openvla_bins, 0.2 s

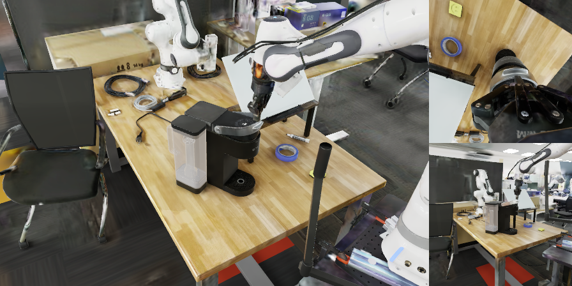R 146 -88 1203, -7 77 63, -56 49 -67, 0. Camera 1017, 0 -79 -61

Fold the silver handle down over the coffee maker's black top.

130 136 132 126 128 127 0
